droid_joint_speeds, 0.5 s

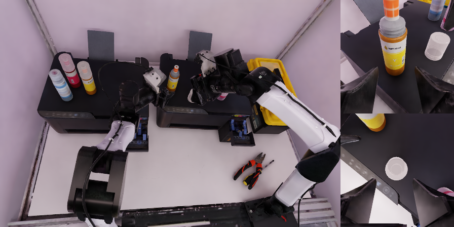R joints 30 109 109 -50 0 0, 415 -67 239, 56 32 -76, 50 -87 0, 62. L joints -17 109 66 42 41 1, 469 44 222, 52 -85 0, -85 -52 -1, 58. Camera 36 211 821, 46 -22 -86, -20 -97 15

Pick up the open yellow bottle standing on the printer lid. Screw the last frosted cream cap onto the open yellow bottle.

[0.00, 0.12, 0.05, 0.01, -0.01, 0.00, 0.31, -0.06, 0.19, 0.21, 0.01, 0.00, 0.00, 0.35]
